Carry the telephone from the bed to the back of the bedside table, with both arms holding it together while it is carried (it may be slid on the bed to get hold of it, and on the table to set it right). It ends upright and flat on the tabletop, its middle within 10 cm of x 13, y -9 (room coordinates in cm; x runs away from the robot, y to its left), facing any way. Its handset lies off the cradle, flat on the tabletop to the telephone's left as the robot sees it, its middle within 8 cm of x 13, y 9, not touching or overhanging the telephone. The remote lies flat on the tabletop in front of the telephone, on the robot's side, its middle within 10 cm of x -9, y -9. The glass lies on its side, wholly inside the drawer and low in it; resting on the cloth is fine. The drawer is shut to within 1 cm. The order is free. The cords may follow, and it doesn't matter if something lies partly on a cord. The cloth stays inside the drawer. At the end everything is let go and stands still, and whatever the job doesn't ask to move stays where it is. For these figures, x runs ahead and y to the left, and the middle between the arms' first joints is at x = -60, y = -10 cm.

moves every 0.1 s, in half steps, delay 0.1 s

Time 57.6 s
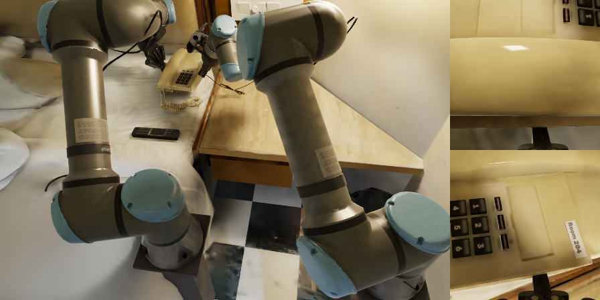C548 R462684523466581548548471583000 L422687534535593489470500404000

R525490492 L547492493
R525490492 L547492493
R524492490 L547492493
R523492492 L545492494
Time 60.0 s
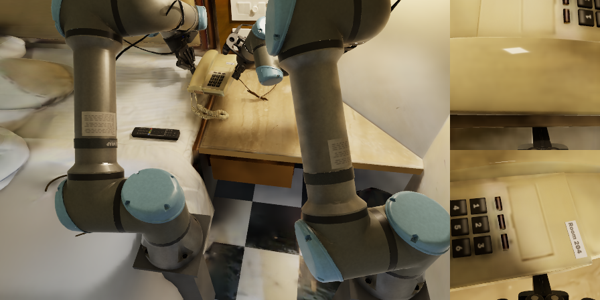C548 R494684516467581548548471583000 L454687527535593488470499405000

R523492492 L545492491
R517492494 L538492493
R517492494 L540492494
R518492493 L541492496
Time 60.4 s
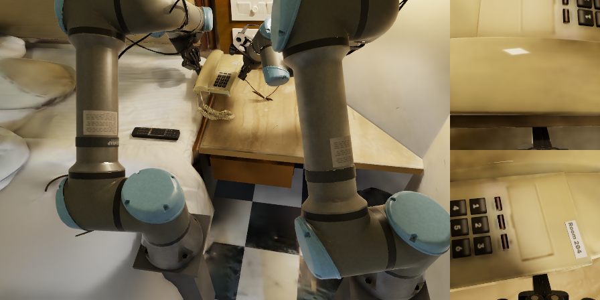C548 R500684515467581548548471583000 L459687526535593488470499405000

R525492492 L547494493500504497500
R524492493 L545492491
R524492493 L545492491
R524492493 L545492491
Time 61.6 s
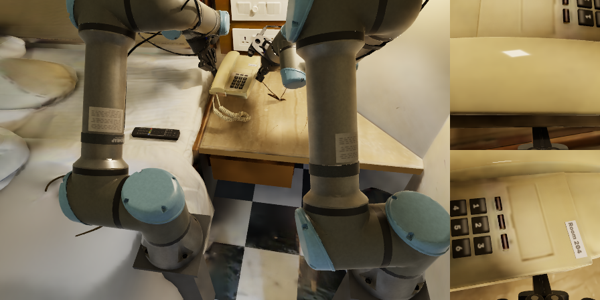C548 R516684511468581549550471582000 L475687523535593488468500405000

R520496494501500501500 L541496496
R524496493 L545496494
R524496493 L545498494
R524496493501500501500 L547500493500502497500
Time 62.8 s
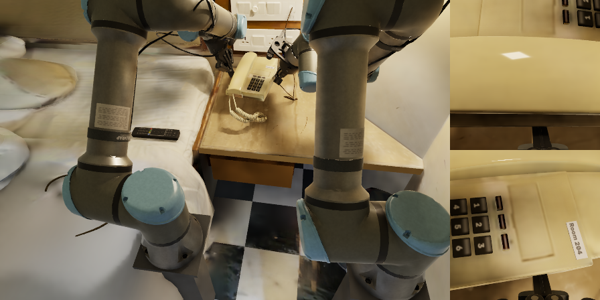C548 R532686508469581550552470580000 L492688521535593487465500406000

R520496494500500503500 L542500494
R523496494 L545500494
R523496494 L545502491
R523498494501500501500 L545500491500504497500
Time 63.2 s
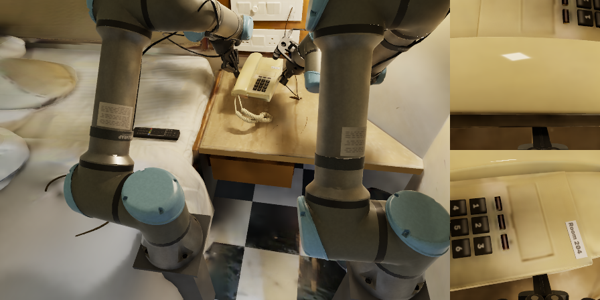C548 R537686507469581550553471580000 L497689520535593487464500407000

R520498494 L541500493
R520496494 L541500493
R520496494 L542498494
R524498493501500501500 L547500493
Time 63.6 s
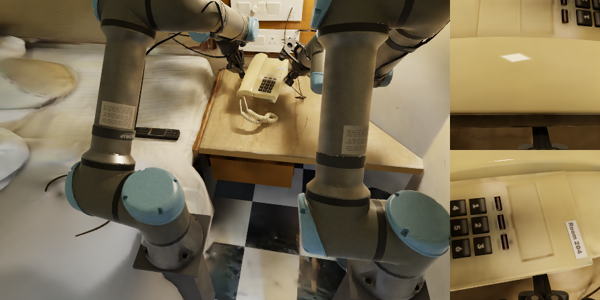C548 R542687506470581550553471579000 L503690519535593487463500407000

R524498493 L545500491499504499500
R525496494 L547500493
R518496496 L541498493
R516504499501502501500 L538508496
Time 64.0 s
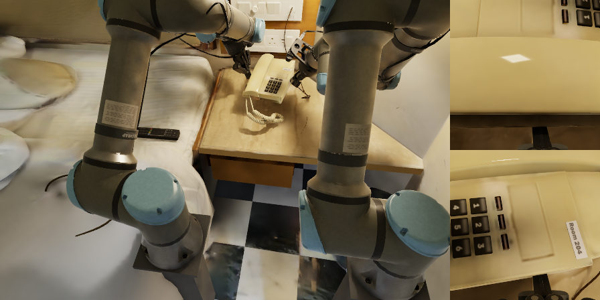C548 R548687504470581550554471579000 L508690518535593486462500407000

R513512499 L534514500500504497500
R514518500 L537520503
R513522499500500503500 L537516500
R504524504 L527520504
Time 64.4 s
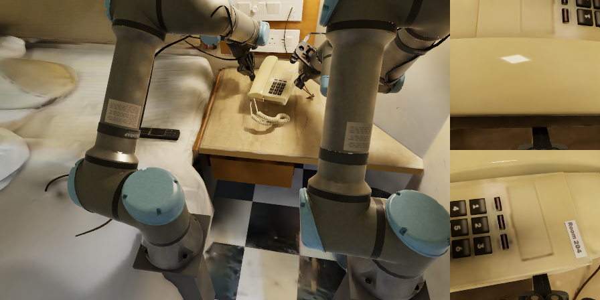C548 R552690504471581551555470578000 L513693518535593485461500408000

R494528508 L517524506
R490528513 L511526511
R489528514 L510526510
R489520511 L510518507
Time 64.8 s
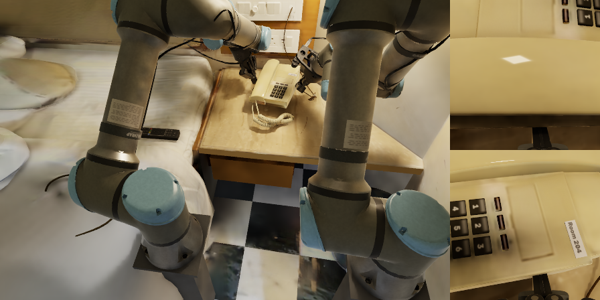C548 R553695506471581551556471578000 L514698520535593485461500408000

R487522510 L508520506
R487522510 L508520508
R487530513 L508528511
R489528514 L510526510
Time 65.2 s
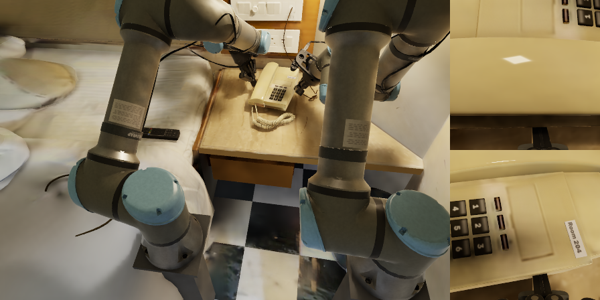C548 R553700507471581551556471578000 L513703522535593485461500408000

R489522511 L510520507
R490514507 L510512504
R490510504 L510506501
R492508503 L510506501
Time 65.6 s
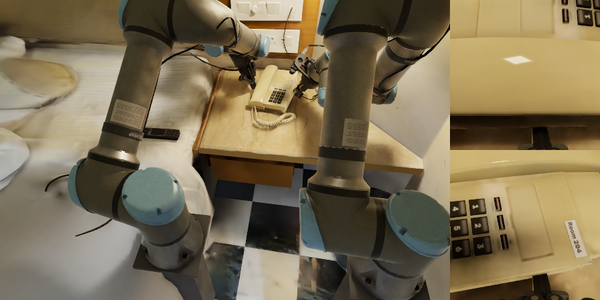C548 R552704509471581551556471578000 L513707523535593485461500408000

R492508503 L510506501
R494504503 L507504501
R496504501500500500500 L504500501
R497500500 L501498501500502500500
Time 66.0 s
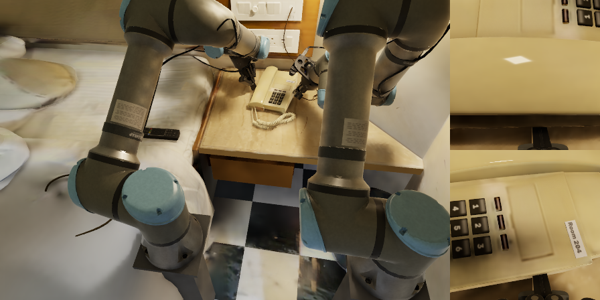C548 R552705509471581551556471578000 L513708524535593485461500408000

R501502499 L501500501
R510498496 L493498504
R518498493 L484496507
R517484494 L484484507
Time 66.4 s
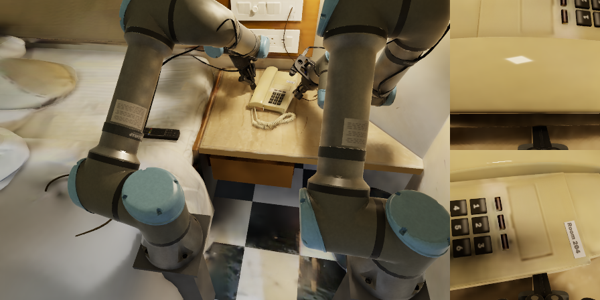C548 R553705509471581551556471578000 L512708524535593485460500408000

R508472497 L492474503
R503464500 L499464501
R504466499 L499460504
R504464499 L497462503
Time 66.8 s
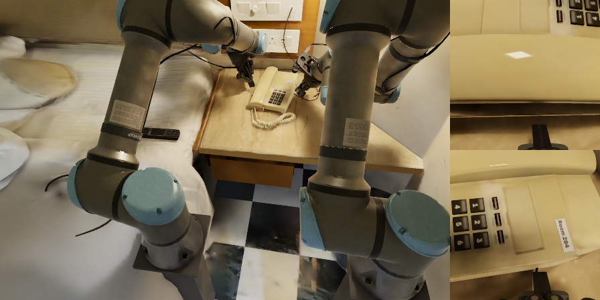C548 R554701508471581551556471578000 L511704524534593484460499408000

R504464499 L497462503
R504464499 L499462501
R504464499500500500540 L499462501501500501540
R504464499500500500540 L499462504501500501540
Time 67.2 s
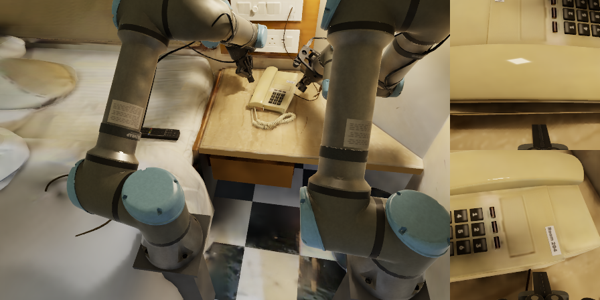C548 R555695508471581551556471578000 L510699525534593484460499408000

R503464500500500500540 L499462504500500500540
R504466499500502500540 L500462503501500499540
R504464499500500500540 L499460501501500499540
R504466499500500500538 L499460501500500500536
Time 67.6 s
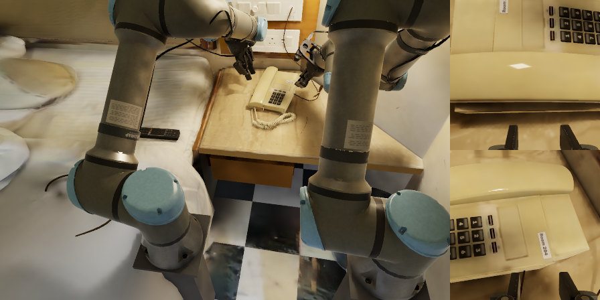C548 R555689508471581551556471578044 L510693525534593485460500408047

R504466499500500500526 L497464503500500500522
R504476501500500500514 L499474504500500500509
R504486501 L499486501
R501496501 L500494500
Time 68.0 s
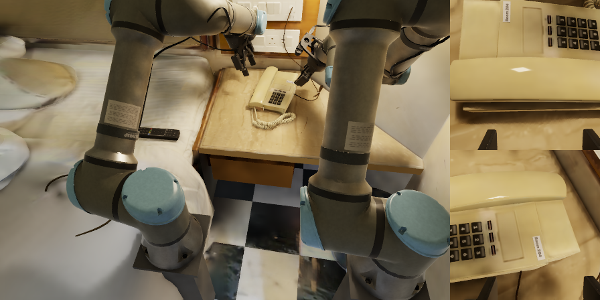C548 R556685508471581551556471578076 L510688525534593485460500408076

R501496501
R501496501
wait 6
R504492496500504500500
R518468484497512503500
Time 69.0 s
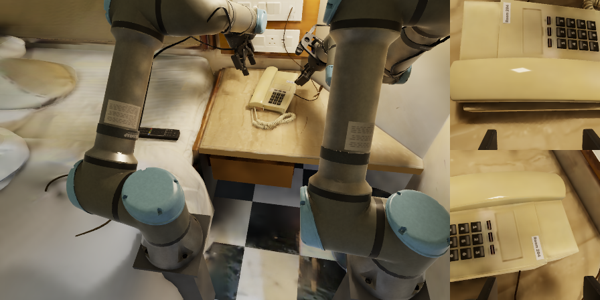C548 R556684508471581551556471578076 L510687525534593485460499408076

R537434466494522506500
R554400443492532511500
R562378421490540513500
R568368395487550516500
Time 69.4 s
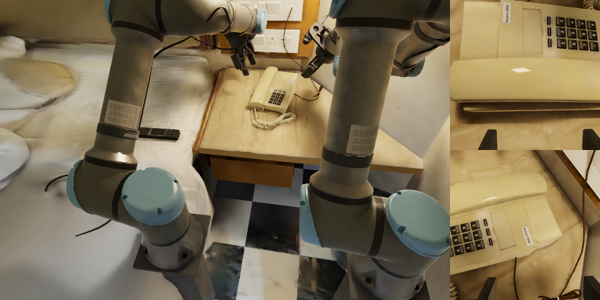C548 R563671501475582552568476570076 L510687525534593485460499408076

R565366373486554517500
R559374356486560520500
R549388343489560520500
R538408337489562520500
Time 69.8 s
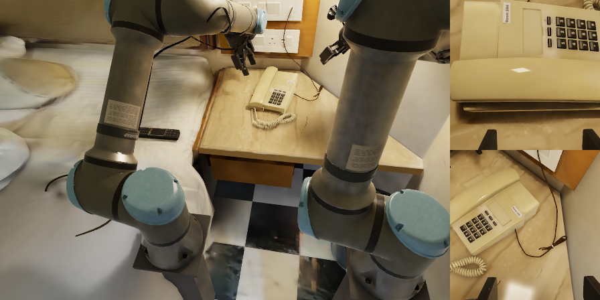C548 R574647478484584552589490544076 L510687525534593485460499408076

R527428337490558518500
R515450349490554518500
R507470366493548516500
R501484388493542513500
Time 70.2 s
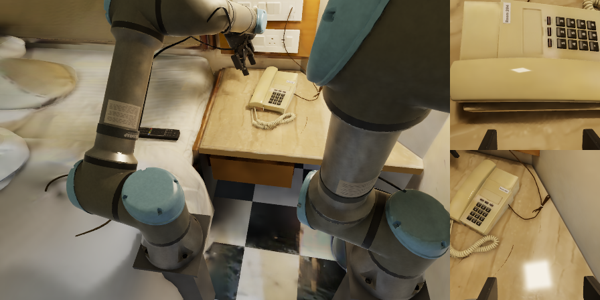C548 R579634450493585551600503509076 L510687525534593485460499408076

R499494417494532508500
R499500448496520507500
R499504476499508504500
R499504493
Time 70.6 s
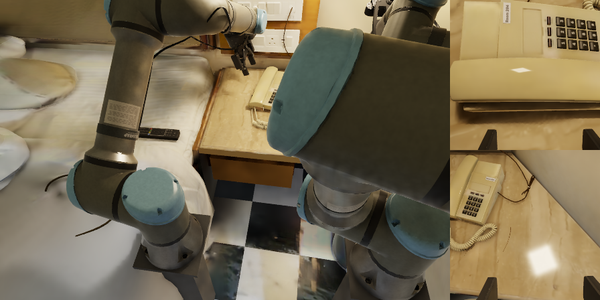C548 R579632435497587550599509490076 L510687525534593485460499408076

R499504499
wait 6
L501502499503502500500
L504502499506508500500
L506504497510518501500
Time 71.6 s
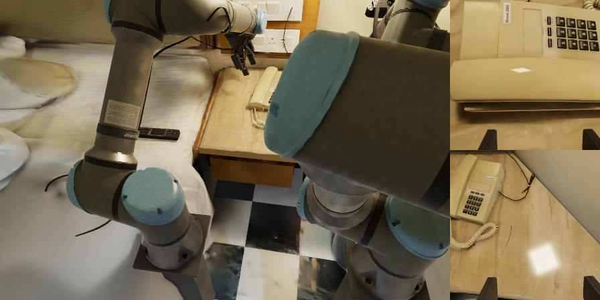C548 R579632435497587550599509490076 L510687525534593485459500409076

L510504496513528504500
L511504492517538506500
L516504490520546506500
L516506490523552506500
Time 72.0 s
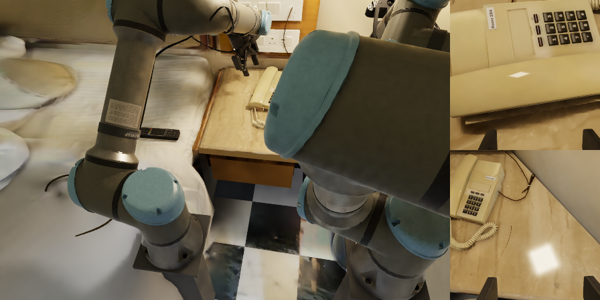C548 R579632435497587550599509490076 L511688524530595487443507418076

L518506490524558507500
L518504490525562508500
L521502490527566510500
L521502490525566511500
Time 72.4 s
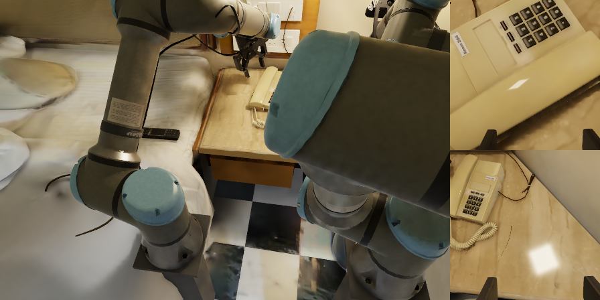C548 R579632435497587550599509490076 L515688523521597493417514446076

L520500489524568513500
L518498490523566514500
L517498492521566513500
L518496493521562513500
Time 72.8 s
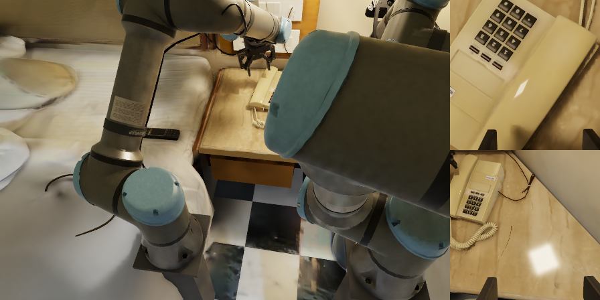C548 R579632435497587550599509490076 L518688521512599501402512487076

L516496493518558513500
L516496493516552513500
L513496493513544513500
L511496494510536510500
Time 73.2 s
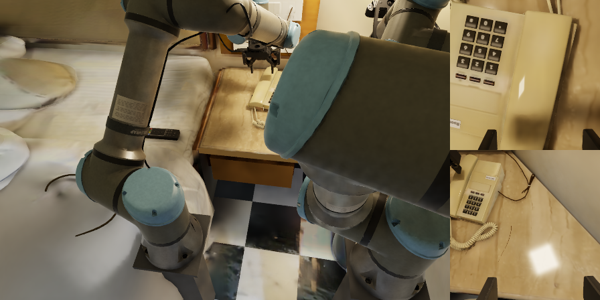C548 R579632435497587550599509490076 L521687520506599509403504524076

L507496496507526507500
L504500499504516504500
L501500499503508503500
hold
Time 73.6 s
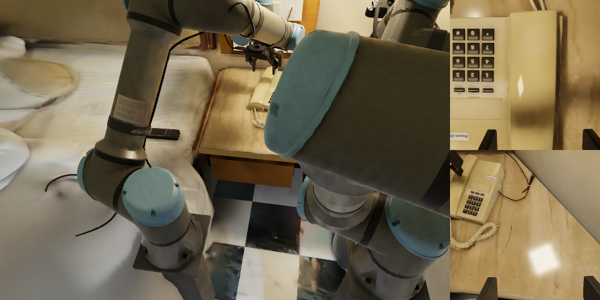C548 R579632435497587550599509490076 L522686519504599512408499538076

hold
hold
hold
L501514499
L500526500
